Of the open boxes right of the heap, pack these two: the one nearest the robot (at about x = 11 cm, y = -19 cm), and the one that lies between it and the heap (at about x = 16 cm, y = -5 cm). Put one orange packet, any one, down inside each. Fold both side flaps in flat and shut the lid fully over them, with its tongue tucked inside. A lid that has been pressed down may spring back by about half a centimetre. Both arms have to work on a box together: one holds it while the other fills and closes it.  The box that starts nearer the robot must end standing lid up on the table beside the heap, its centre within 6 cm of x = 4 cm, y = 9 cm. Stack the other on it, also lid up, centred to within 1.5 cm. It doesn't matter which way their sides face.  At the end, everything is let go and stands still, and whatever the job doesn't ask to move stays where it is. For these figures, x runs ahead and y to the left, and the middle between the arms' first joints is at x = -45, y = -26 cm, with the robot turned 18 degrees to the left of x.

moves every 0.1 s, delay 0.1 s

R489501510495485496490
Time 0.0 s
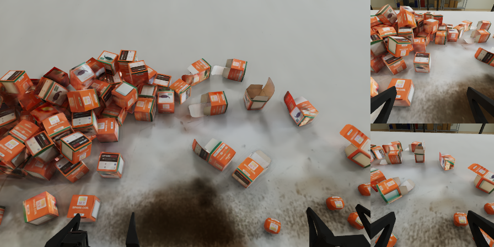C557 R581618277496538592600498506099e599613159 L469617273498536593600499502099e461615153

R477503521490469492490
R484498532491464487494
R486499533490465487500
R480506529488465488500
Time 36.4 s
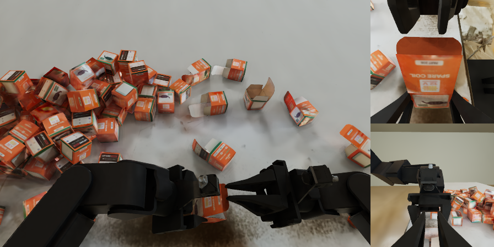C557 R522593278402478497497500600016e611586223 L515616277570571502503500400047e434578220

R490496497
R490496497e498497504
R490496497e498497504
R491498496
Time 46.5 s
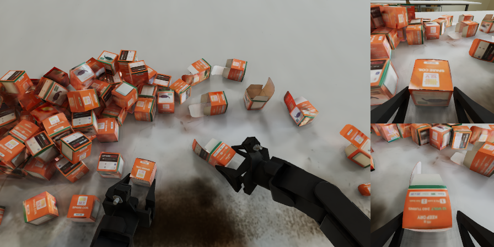C557 R533639313434550557565500576066e603588225 L481639299521528594598499478060e448609182

R500500500500500500488 L500497501
R500499500500500500488 L500497501
R500500500500500500488 L500497501
R499499500500500500488
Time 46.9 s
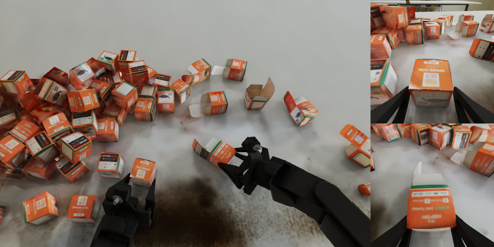C557 R533639313434550557565500576048e603588225 L481639299521528594598499478060e448609182

R500500500500500500488 L500498500
R499499500500500500494
R500499500500500500494
R499480495501500501494 L496491484
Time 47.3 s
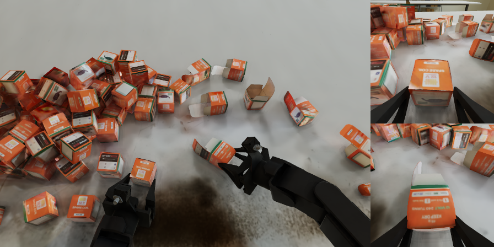C557 R533639313434550557565500576047e603589224 L481639299521528594598499478060e448609181

R499463489501500502504 L491483467
R492450476511500511500 L499474457497505493500
R491455464517501517500 L499471459493508488500
R483464449519500521500 L508452472493512483500
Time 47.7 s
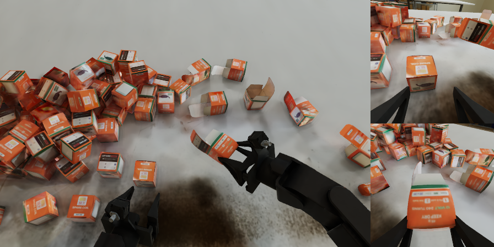C557 R530624309431539561566499575047e607592218 L485633288529531591596489473060e446610172

R480463448521500523500 L519443478491515478500
R481459451521501524500 L521444478491516479500
R484460454521501523500 L521448478490516478500
R485470462516501518500 L520450480491515479500
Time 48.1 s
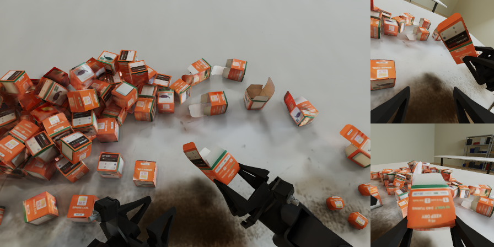C557 R524608291426495567567498574047e610602201 L497614277559529575577453457060e443609168

R487479471510500513500 L519451483492514480500
R495489484505500507500 L514463489495510486500
R501497493501501502500 L509475494497505491500
R503501497 L505488497498502494500
